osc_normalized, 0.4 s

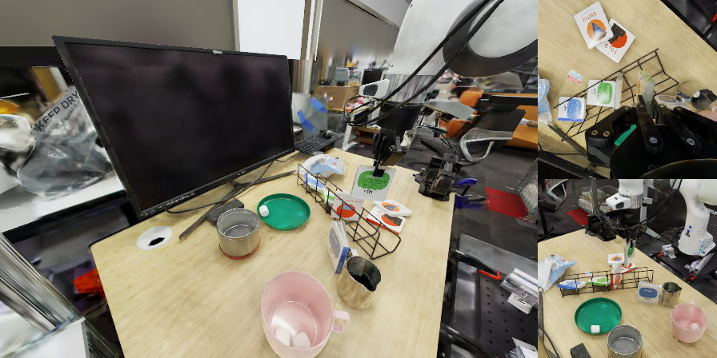R 440 10 220, -1 0 -100, -55 83 0, 13. Camera 356 515 444, 58 -63 -51, -73 -68 1

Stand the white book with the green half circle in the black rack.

[-0.006, -0.007, -0.310, 0.000, 0.001, 0.004, 1.00]
